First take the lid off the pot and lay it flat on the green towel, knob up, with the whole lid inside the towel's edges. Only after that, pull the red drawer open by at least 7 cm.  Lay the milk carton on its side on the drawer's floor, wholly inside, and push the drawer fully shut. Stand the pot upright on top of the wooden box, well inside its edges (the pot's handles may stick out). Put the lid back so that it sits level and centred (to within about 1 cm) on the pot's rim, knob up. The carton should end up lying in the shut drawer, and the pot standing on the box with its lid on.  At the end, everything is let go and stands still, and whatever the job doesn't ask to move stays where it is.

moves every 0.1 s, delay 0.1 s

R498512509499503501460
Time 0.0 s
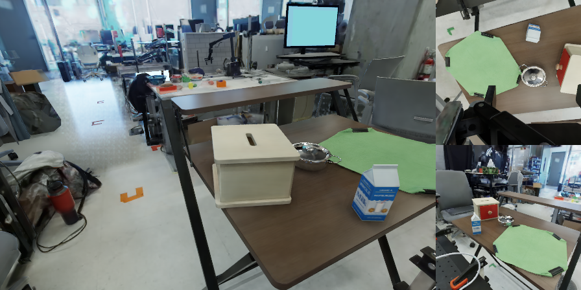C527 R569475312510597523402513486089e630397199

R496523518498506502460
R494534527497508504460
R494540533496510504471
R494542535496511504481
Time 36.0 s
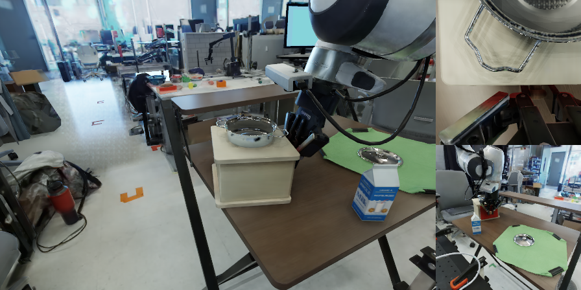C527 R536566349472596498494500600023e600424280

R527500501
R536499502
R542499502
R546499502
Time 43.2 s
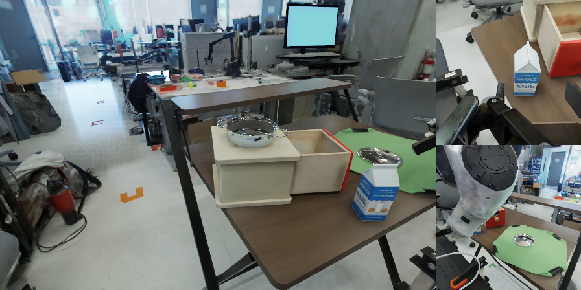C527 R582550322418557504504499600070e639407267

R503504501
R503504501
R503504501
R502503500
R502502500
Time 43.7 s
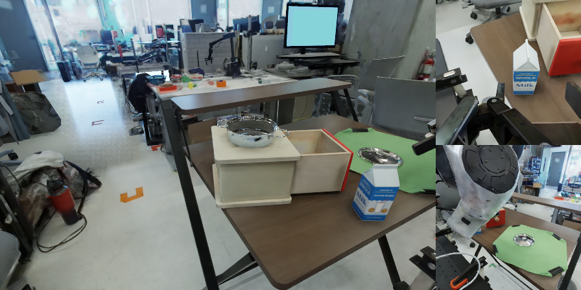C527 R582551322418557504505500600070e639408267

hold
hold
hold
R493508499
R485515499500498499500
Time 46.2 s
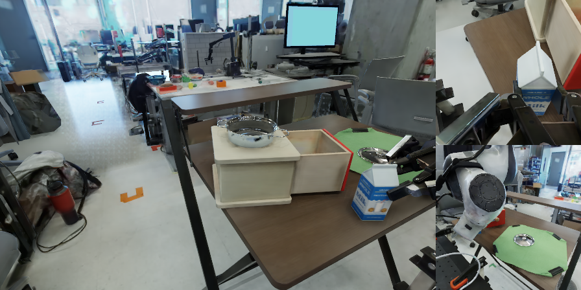C527 R567563323418557502503500600037e638417280

R501501500500500500463
R501501500500500500463
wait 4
R501495500500498499490
R501489500500496499490
R501477500500491497490
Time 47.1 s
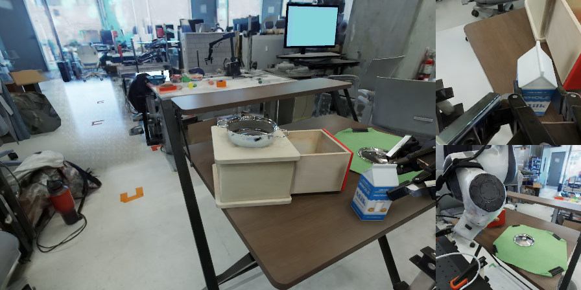C527 R567563323418557502502499600037e637417279

R501465499500487496490
R498453501500482494490
R495444501500478492490
R492443501501475491490
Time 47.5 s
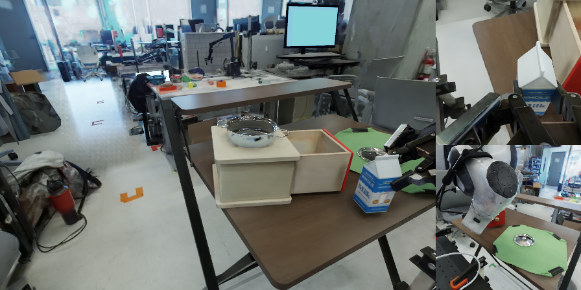C527 R568556325421561490486497599037e635414276

R492446501501474490490
R493451500501474490490
R496455501501474490490
R498460501501474490490
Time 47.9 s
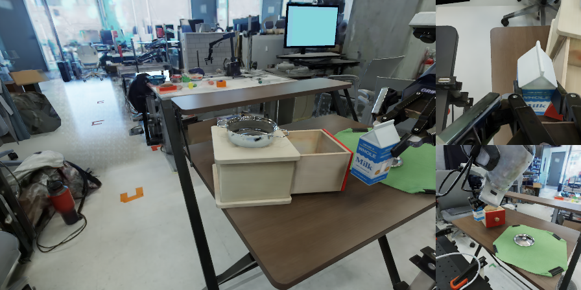C527 R564543327432569473459495591037e630408270

R499462502501474490490
R499466502501474490490
R499469503502474490490
R500472504503474491490
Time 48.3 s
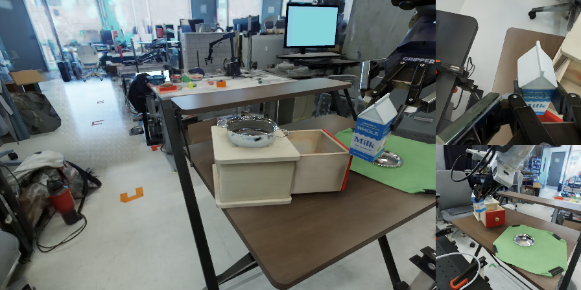C527 R561534330447575461436495577037e627407269

R500476504503473491490
R500479505503473491490
R500482507504473491490
R500485508504473492490
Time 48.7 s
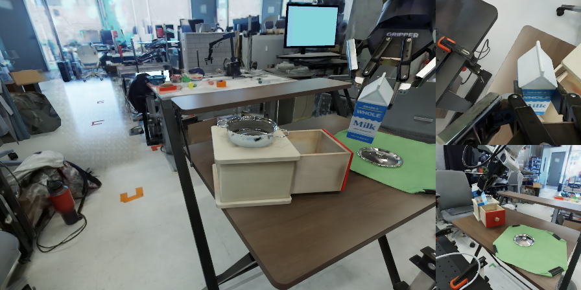C527 R559527332464581455418495557037e624408269

R500486508505473493490
R501487508505472494490
R501488509506472494490
R501489509506472495490
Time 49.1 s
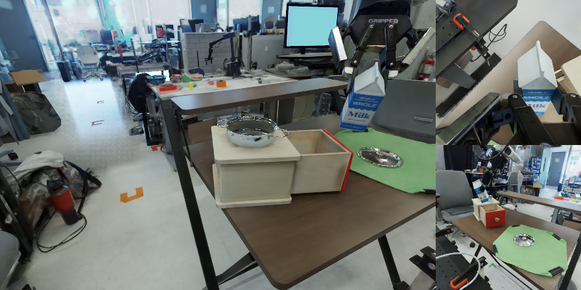C527 R557524335480587454406495532037e620410272

R500489509506472495490
R500490509506472495490
R500492509507472496490
R500494509507472496490
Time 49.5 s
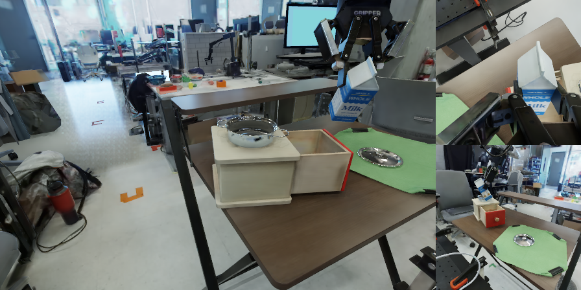C527 R554523338494591459400496505037e617412273

R501496509507472497490
R501498510507472497490
R501500511507472498490
R500503512508472499490
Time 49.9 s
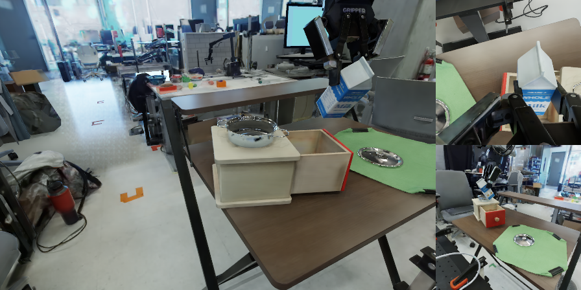C527 R552523341504594466403496477037e615413274

R499506513508472500490
R498509513509472501490
R499511512509472501490
R500514510509472502490
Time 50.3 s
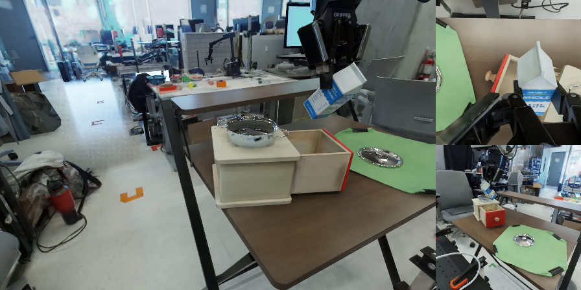C527 R549526345509597477413496451037e613414275

R502515507508474501490
R505511504506480500490
R507510501505485499490
R508508500504488499490
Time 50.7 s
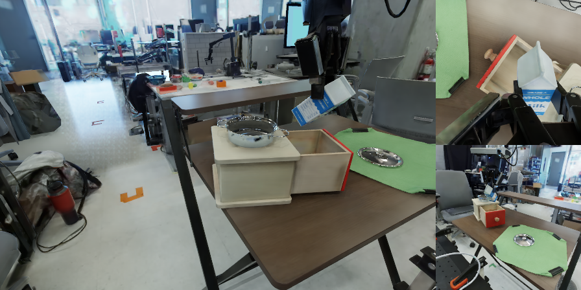C527 R547531347509598485425497434037e613414275

R509508500504489499490
R509508499503490499490
R509508499503490499490
R510508499503491499490
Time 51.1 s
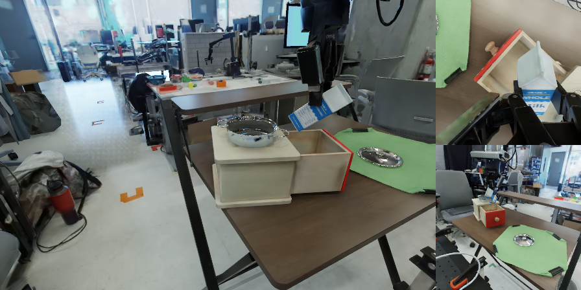C527 R547534348509599488432497427037e613414275

R510506500503492499490
R511503499502494498490
R511500499502496498490
R511498499502498497490
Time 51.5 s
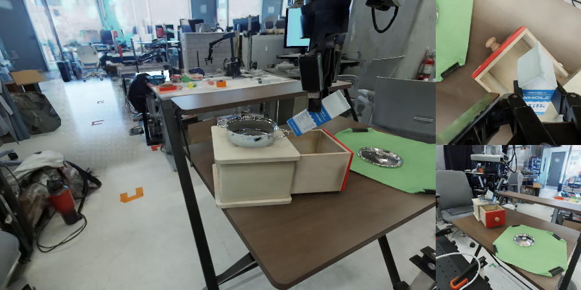C527 R546536348508599490436497423037e613415276

R511498499502498497490
R511497499501498497490
R509497499
R508496498
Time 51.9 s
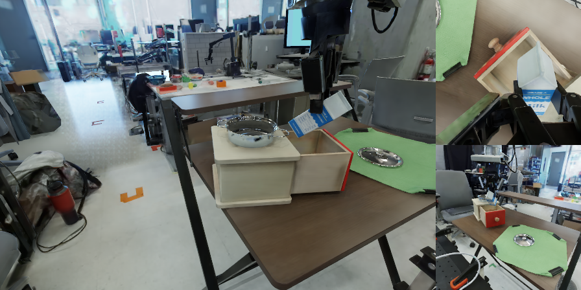C527 R548536348510599491437499422037e613415276

R506496498
R504496497
R502496498
R502497498
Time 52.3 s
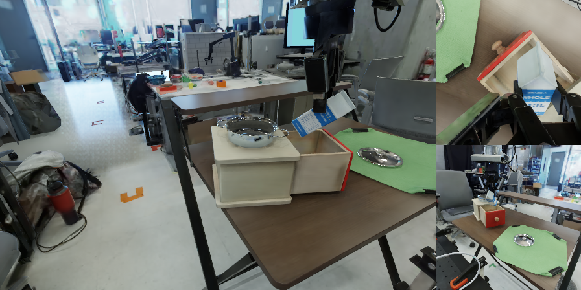C527 R549536348510599491437500422037e613414275

R501498499
hold
hold
hold
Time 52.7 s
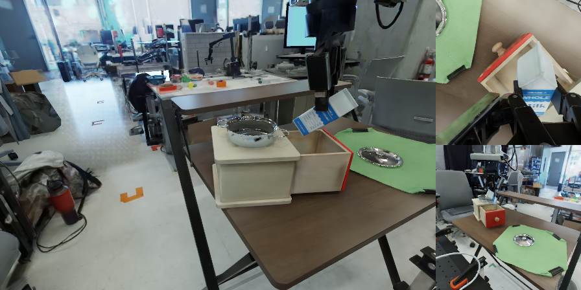C527 R549535347511599491438500422037e614414275

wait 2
R499508501502501503490
R499515501503501506490
R499522502504502508490
R500526501505502509490
R500526501505502508490
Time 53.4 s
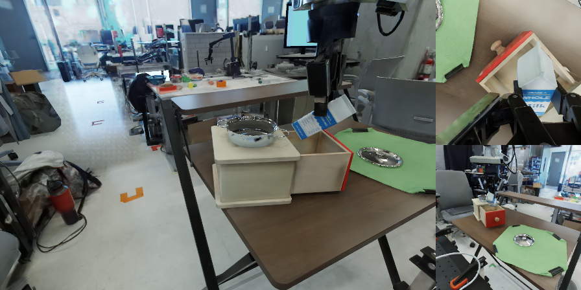C527 R549539348506600494437499422037e615414275

R498525501505501508490
R496524502507501509490
R495523503508501510490
R494523504509501511490
